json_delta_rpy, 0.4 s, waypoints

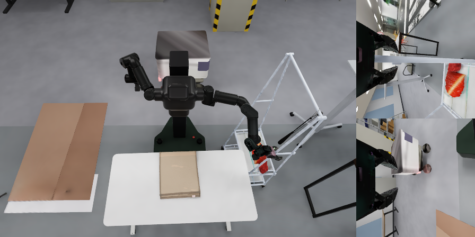R -499 -399 211, -73 0 -69, 0 -100 0, 67. L 356 818 202, -12 84 -52, -99 -14 2, 53. Camera 1062 13 1807, -55 -1 -84, 0 100 -1

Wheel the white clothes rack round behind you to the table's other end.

{"right": {"position": {"x": 0.0, "y": -0.1, "z": 0.0}, "grip": 0.70}, "left": {"position": {"x": 0.2, "y": 0.2, "z": -0.3}, "rotation": {"roll": 0.1, "pitch": 0.0, "yaw": -0.1}, "grip": 0.00}}
